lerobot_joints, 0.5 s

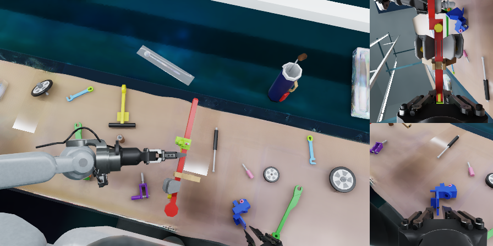R joints 7 -23 -116 135 31 1 5, 153 -219 58, 45 45 -77, 69 -72 -2, 20. L joints 25 -19 59 -116 65 -3 -25, 306 20 171, 30 -93 -19, 15 24 -96, 14. Camera 136 -28 1060, 28 7 -96, 24 -97 0
{"right_j1.pos": 7.4, "right_j2.pos": -23.4, "right_j3.pos": -116.1, "right_j4.pos": 135.0, "right_j5.pos": 31.4, "right_j6.pos": 1.0, "right_j7.pos": 5.3, "right_grip.pos": 22, "left_j1.pos": 24.9, "left_j2.pos": -18.6, "left_j3.pos": 59.5, "left_j4.pos": -116.5, "left_j5.pos": 65.1, "left_j6.pos": -2.6, "left_j7.pos": -25.4, "left_grip.pos": 16}

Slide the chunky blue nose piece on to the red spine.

{"right_j1.pos": 7.5, "right_j2.pos": -23.4, "right_j3.pos": -116.1, "right_j4.pos": 134.9, "right_j5.pos": 31.4, "right_j6.pos": 1.2, "right_j7.pos": 5.3, "right_grip.pos": 21, "left_j1.pos": 32.6, "left_j2.pos": -20.4, "left_j3.pos": 58.1, "left_j4.pos": -112.3, "left_j5.pos": 73.1, "left_j6.pos": 0.3, "left_j7.pos": -33.4, "left_grip.pos": 0}
